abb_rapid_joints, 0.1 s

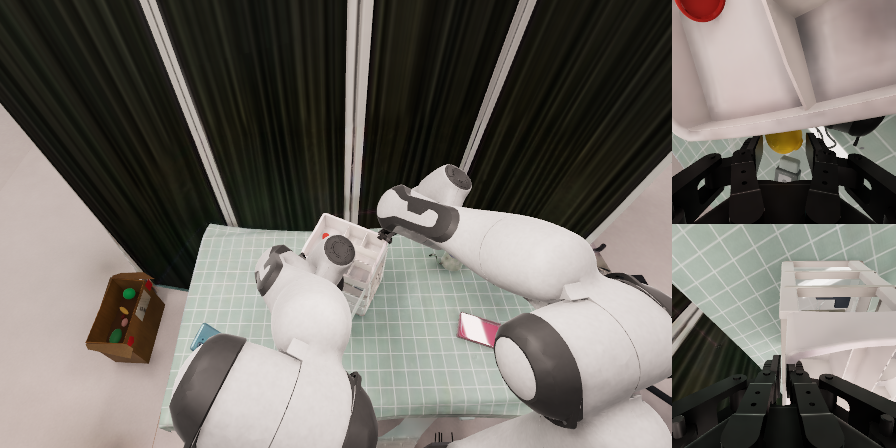R joints 8 2 4 -130 34 145 60, 561 -81 248, 22 37 -90, -88 48 -1, 5. L joints 64 -18 -85 -150 8 160 -30, 469 134 161, 31 25 -92, -65 -65 -40, 40. Camera -45 71 1073, 62 -2 -79, -3 -100 0
T_ROB_R: MoveAbsJ [8.4,1.8,4.4,-130.4,33.9,145.4,60.4], vmax, fine, tool0;
T_ROB_R: g_MoveTo 5.2;
T_ROB_L: MoveAbsJ [63.8,-18.3,-85.4,-150.5,7.9,160.3,-29.8], vmax, fine, tool0;
T_ROB_L: g_MoveTo 39.7;

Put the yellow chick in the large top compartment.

T_ROB_R: MoveAbsJ [8.4,1.9,4.3,-130.7,33.5,145.6,61.7], vmax, fine, tool0;
T_ROB_R: g_MoveTo 0.0;
T_ROB_L: MoveAbsJ [64.9,-16.8,-86.1,-149.6,7.8,160.0,-29.4], vmax, fine, tool0;
T_ROB_L: g_MoveTo 39.8;
